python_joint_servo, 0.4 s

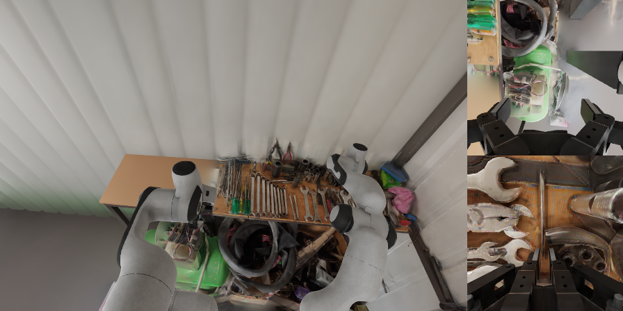R joints -24 66 8 -51 -9 117 -151, 741 -511 28, -1 0 -100, 100 0 -1, 11. L joints 1 -41 0 -154 -1 113 45, 327 249 304, 0 -1 -100, -100 -1 0, 85. Camera -63 76 1146, 66 5 -75, 8 -100 1
right.servo_j([-0.411, 1.160, 0.146, -0.898, -0.149, 2.045, -2.643])
right.gripper.move(0.011)
left.servo_j([0.010, -0.721, -0.007, -2.688, -0.010, 1.965, 0.778])
left.gripper.move(0.085)

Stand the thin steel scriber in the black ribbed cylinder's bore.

right.servo_j([-0.411, 1.154, 0.146, -0.940, -0.153, 2.078, -2.638])
